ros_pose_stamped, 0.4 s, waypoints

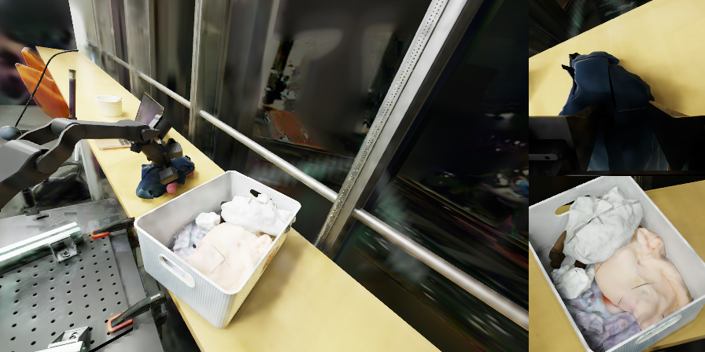R 520 357 70, 54 24 -81, -1 -96 -30, 55. Camera 292 -401 545, 61 63 -48, 78 -58 22
pose: {position: {x: 0.5199, y: 0.3569, z: 0.0702}, orientation: {x: -0.950, y: 0.047, z: -0.275, w: 0.142}}
gripper: {position: 0.0551}

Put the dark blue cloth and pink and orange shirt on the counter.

pose: {position: {x: 0.5095, y: 0.3527, z: 0.0898}, orientation: {x: -0.950, y: 0.048, z: -0.273, w: 0.142}}
gripper: {position: 0.0554}
